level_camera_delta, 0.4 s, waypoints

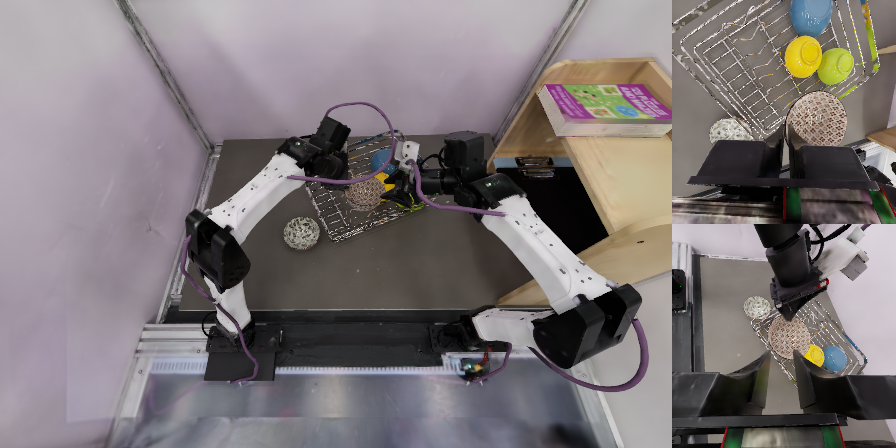R 99 563 417, -87 38 32, 24 -23 94, 36. L 1 639 485, 31 80 51, 95 -25 -17, 4. Camera 854, -3 87 49, 100 4 0

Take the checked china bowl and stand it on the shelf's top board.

R502497490498499501499 L518471506509503490496
